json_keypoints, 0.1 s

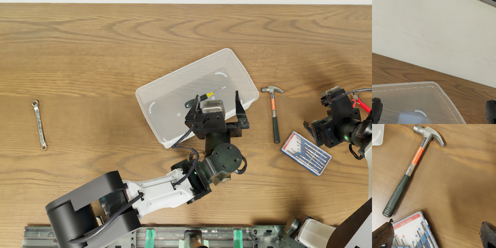R 302 -330 122, 52 27 -81, 46 -89 -1, 73. L 319 -50 225, 100 -3 -4, -2 -95 30, 90. Camera 30 25 903, 31 0 -95, 1 -100 0
{"right": {"points": [240.2, -362.5, 219.2, 281.1, -288.9, 122.0, 323.3, -371.3, 121.4]}, "left": {"points": [198.8, -46.6, 229.8, 317.8, -102.4, 241.7, 319.5, 2.2, 208.2]}}

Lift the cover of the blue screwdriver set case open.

{"right": {"points": [210.3, -385.3, 201.5, 242.6, -297.0, 113.5, 298.8, -371.3, 109.1]}, "left": {"points": [198.9, -46.5, 230.0, 318.0, -102.3, 241.9, 319.6, 2.4, 208.4]}}
